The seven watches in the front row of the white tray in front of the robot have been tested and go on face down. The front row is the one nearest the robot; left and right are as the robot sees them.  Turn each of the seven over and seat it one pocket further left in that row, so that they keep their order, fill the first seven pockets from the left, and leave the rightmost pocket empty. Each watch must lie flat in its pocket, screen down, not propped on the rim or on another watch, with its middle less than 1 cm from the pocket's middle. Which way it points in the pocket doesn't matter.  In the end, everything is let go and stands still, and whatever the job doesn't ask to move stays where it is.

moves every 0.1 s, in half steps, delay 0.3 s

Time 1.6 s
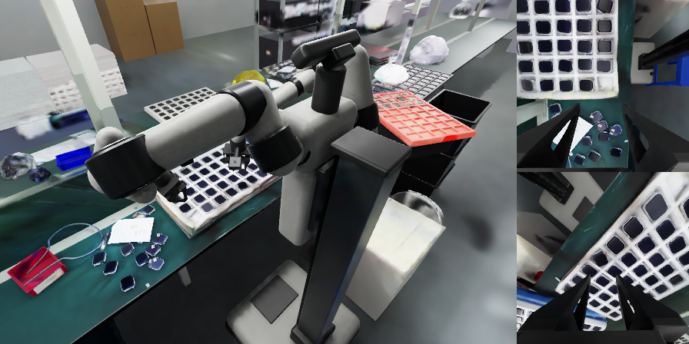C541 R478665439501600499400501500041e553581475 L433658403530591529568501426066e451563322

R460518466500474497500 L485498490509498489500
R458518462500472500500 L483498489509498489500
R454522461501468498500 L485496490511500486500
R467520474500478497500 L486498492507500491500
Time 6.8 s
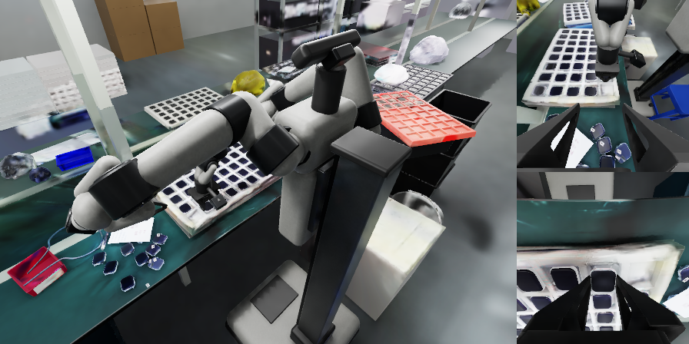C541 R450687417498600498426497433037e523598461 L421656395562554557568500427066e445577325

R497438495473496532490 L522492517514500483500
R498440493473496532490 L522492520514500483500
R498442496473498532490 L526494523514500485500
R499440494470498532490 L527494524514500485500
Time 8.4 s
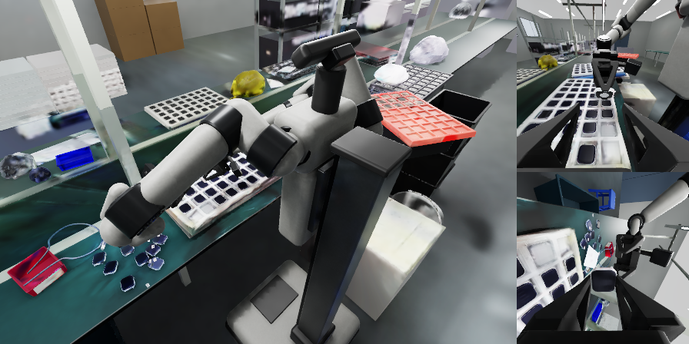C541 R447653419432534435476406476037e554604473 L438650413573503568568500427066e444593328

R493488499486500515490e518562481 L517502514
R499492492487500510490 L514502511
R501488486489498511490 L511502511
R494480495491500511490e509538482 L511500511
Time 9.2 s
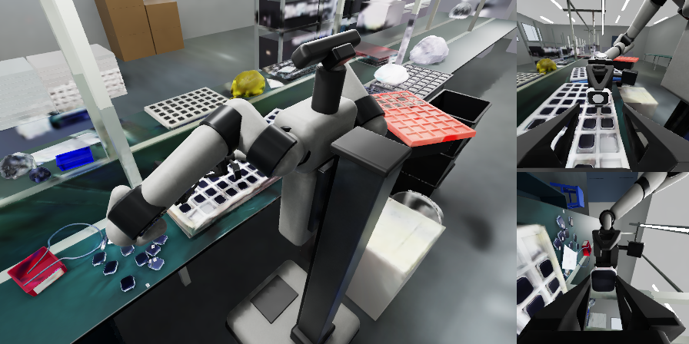C541 R446651423426507434495400495037e557620468 L444650417573500568568501427066e444595329

R495476491494498511490e508540476 L511502509
R494480495497500508490e510538477 L508500506
R500484484 L502500504
R501476483
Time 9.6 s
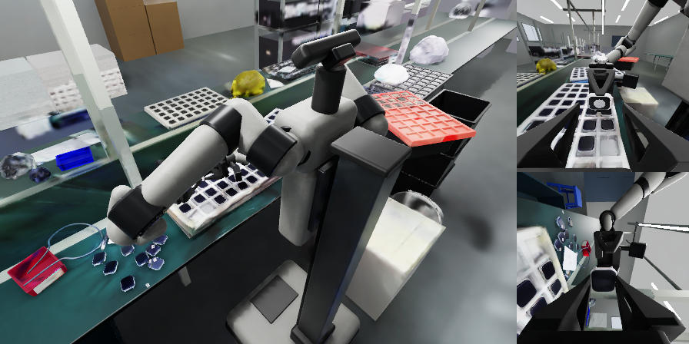C541 R446652422426503432498400498037e558624466 L445650418573500568568500427066e444595329

R497474490
R496476492
R498486496
R500490497
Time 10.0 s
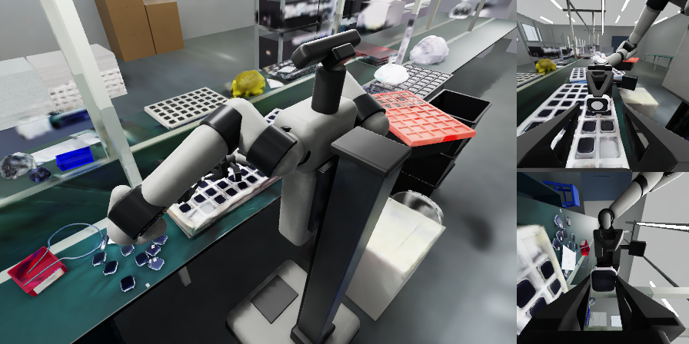C541 R446652421426502432499400499037e559628463 L445650418573500568568500427066e444595330

R500494497
hold
hold
hold
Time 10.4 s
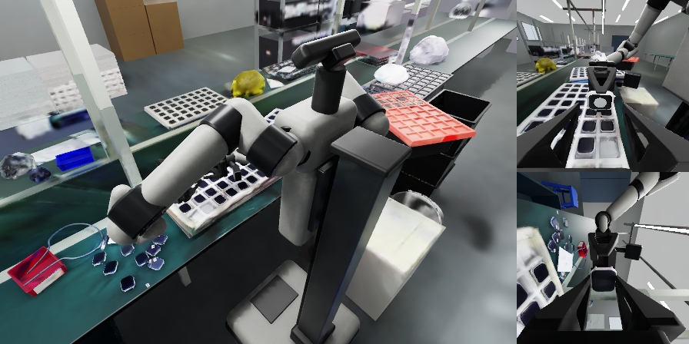C541 R446650420427501432500400499037e559628463 L445650419573500568568500427066e444595330

L506500505500500500493
L510498510500500500493
Re506526482 L511496511500500500489
Re508532476 L509496512500500500493
R502502494 L508498509
R502502494 L509498507
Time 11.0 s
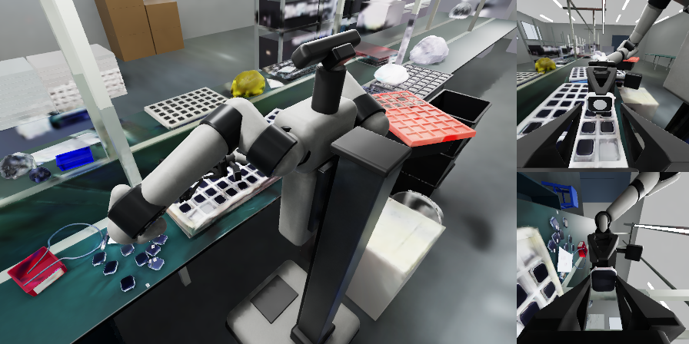C541 R446650421426502433500400498037e560629463 L447650420573501569569500427056e444595330

Re504528478 L506498505
Re508534473 L502498504
L500500503500500500460
L503502500500502500460
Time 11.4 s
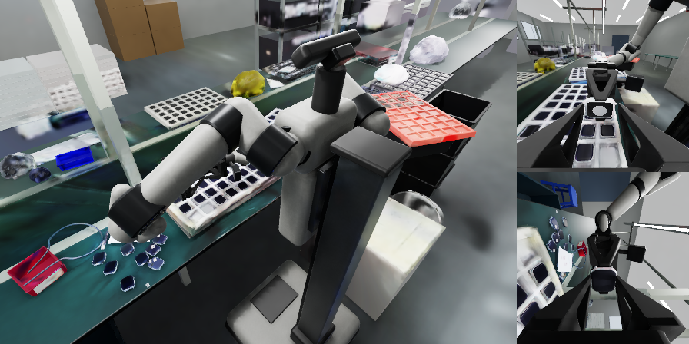C541 R446650420427501432500400499037e561632460 L448650421573501569569500427053e443594330

R500500503500500500514 L503500500502502501460
R499500502500500500514e504528475 L503500500502502501460
R499498502502500501513e505530471 L503500500500502500460
R501500496
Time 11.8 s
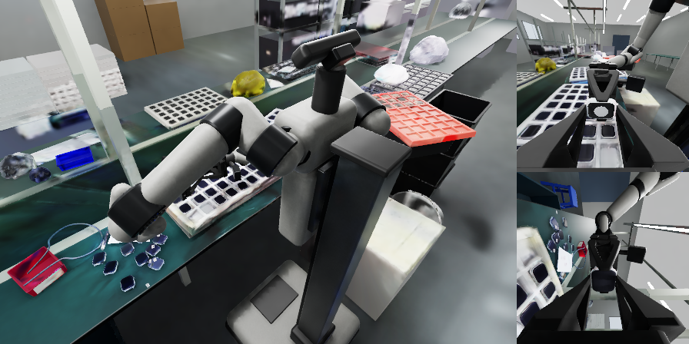C541 R446650420427500432500400500037e561635458 L448650422572501569569500428043e443594330

R512502504 L495498496
R519502518 L493498492
R534502531510500490500e537494508 L490502490489498511490
R544504547518502481500e549476525 L486504489479498524490
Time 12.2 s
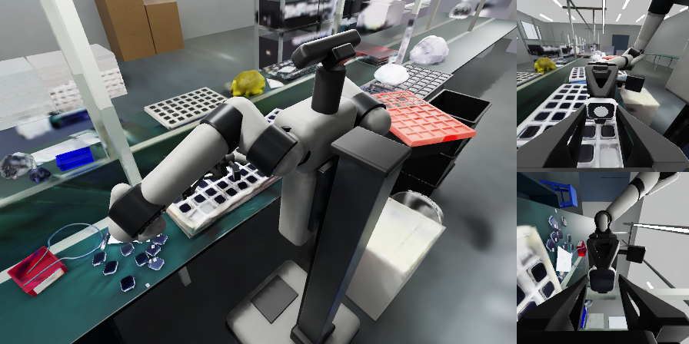C541 R446649420427500432500400499049e563637456 L449650422573501568568500427043e443593330

R547510547523500477500 L480504487473498532490
R547516544524500476500 L479506488473498532490
R541512542526500477500 L484512485474498530490
R539514538526500477500 L484514485474498530490
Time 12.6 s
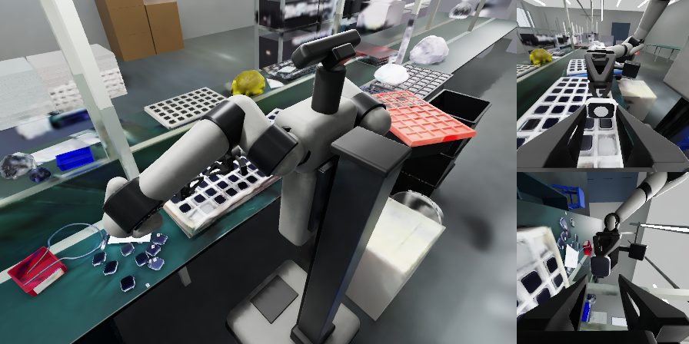C541 R454651426428514432489401491049e569632460 L447651420572519566568500426043e444587329

R537518534524500478500 L485516486473498532490
R535516530524500478500 L484516488473498532490
R532518525523500477500 L485518486474498530490
R528518522523498477500 L485520483474498530490
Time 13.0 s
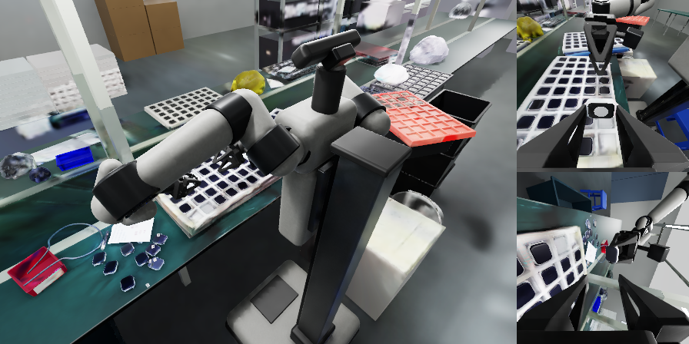C541 R462653433432537436473407475049e576622467 L445655417566547559567499426043e445577326

R525520520524498478500 L487522485474498530490
R524520518524500478500 L487524487475498532490
R520518513524500478500 L489524489475498532490
R519520512524498478500 L490526487475498532490
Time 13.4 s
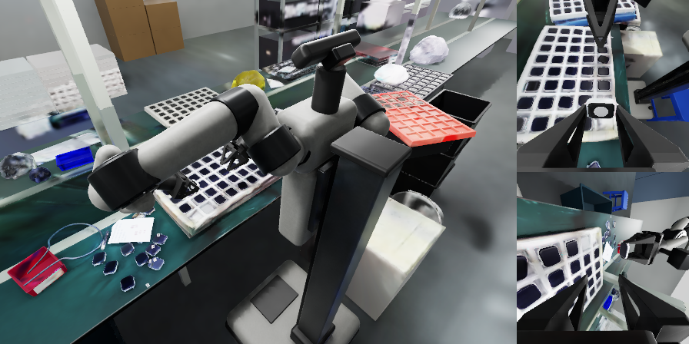C541 R468658437440557444458418461049e579614471 L443660413553570547567498426043e447571325

R515518510524498478500 L490524490475500532490
R513518510524498478500 L493526492474500530490
R511516506523498480500 L495526496477500530490
R506514505523498480500 L496526499477500530490
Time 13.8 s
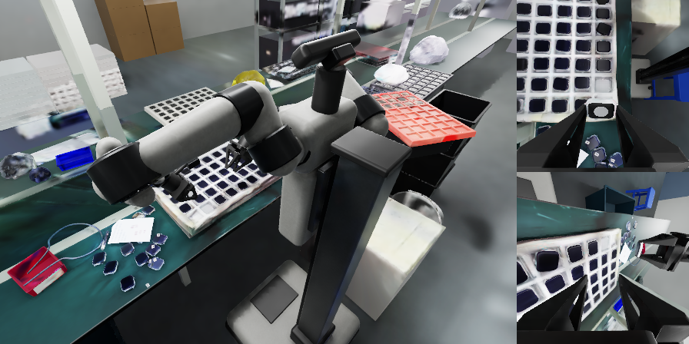C541 R473663439452575455445434449049e579609472 L441666409535588531568498427043e447569326

R503512500522498479500 L496526499478500528490
R500510500522498482500 L499524502479502527490
R499510502522498482500 L499524502483502522490
R500510500523498480500e466498504 L500522503486502517490
